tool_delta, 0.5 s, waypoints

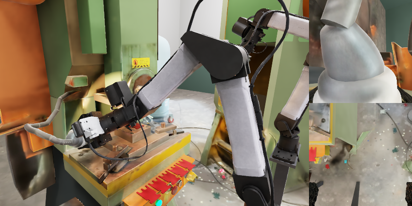R 364 74 867, -36 88 31, 67 1 74, 94. L -241 255 521, -90 44 1, -41 -84 35, 63. Camera 384, 0 26 96, 100 0 0

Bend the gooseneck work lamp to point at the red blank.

R500500500 L488489509490496525483
